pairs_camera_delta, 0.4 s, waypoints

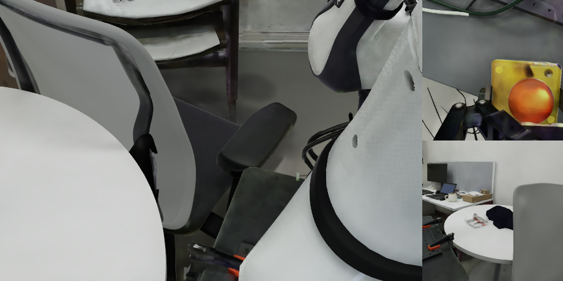R 243 70 819, 3 85 53, -100 2 2, 76. Camera 795, 0 -66 -75

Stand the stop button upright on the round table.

position x=-13 y=-32 z=-29 rotation rx=+2.5 ry=+0.1 rz=+2.8 grip=-41
